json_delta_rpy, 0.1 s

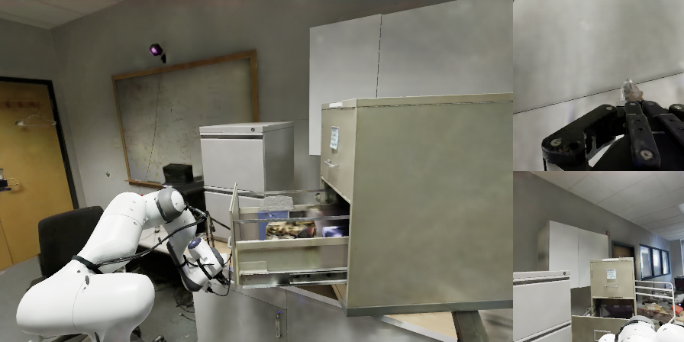R 650 213 -107, 45 -6 -89, 23 97 5, 1. Camera -180 -550 739, 82 53 -22, 54 -84 -4

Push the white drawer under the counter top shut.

{"arm": {"position": {"x": -15.4, "y": -0.6, "z": 2.4}, "rotation": {"roll": 0.0, "pitch": 0.6, "yaw": -0.4}, "grip": 0.00}}
